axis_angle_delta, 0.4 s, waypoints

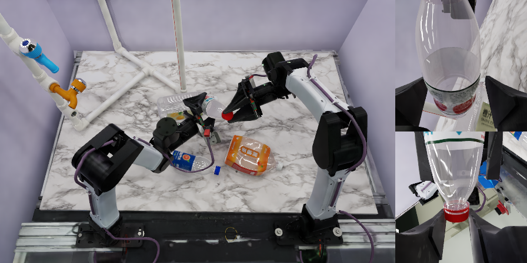R 293 -60 239, -20 92 -35, -40 -40 -83, 31. L 369 -6 171, 61 -79 8, -41 -40 -82, 80. Camera -168 40 957, 49 -1 -87, -1 -100 0

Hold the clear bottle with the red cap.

right position: 0.0 0.0 -0.1; rotation: -0.58 0.81 -0.10 0.4; gripper: 0.0
left position: 0.3 -0.5 0.5; rotation: -0.05 -1.00 0.03 0.4; gripper: 2.6
